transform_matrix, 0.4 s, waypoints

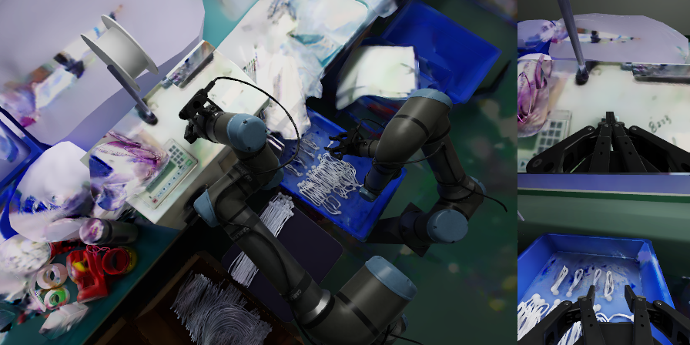R 507 -364 -149, 75 17 -64, 22 -98 0, 53. L 840 53 366, 71 5 -71, 6 -100 0, 0. Camera 477 189 1147, 14 -18 -97, -77 -64 0
right matrix: 0.628 0.219 0.747 0.507 0.141 -0.976 0.168 -0.364 0.765 0.000 -0.643 -0.149; gripper: 0.053
left matrix: 0.705 0.061 0.707 0.840 0.041 -0.998 0.046 0.053 0.708 -0.003 -0.706 0.366; gripper: 0.000

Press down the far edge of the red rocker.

right matrix: 0.627 0.220 0.748 0.506 0.142 -0.975 0.169 -0.363 0.766 0.000 -0.642 -0.149; gripper: 0.052
left matrix: 0.704 0.065 0.708 0.840 0.051 -0.998 0.040 0.053 0.709 0.008 -0.705 0.362; gripper: 0.001
